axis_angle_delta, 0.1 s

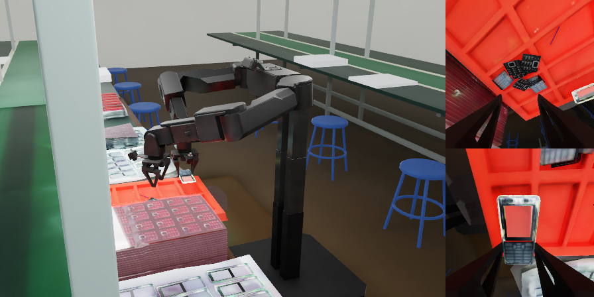R 492 -5 76, 2 3 -100, 99 -10 1, 54. L 650 161 134, 0 0 -100, -62 -78 0, 62. Base. Camera 1004 1657 812, -35 -87 -34, -93 38 0

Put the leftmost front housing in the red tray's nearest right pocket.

right position: -0.3 0.5 -1.0; rotation: -0.01 0.24 0.97 1.2; gripper: 4.8
left position: 0.0 0.0 0.0; gripper: 6.3
base: 0.0 0.0 0.0
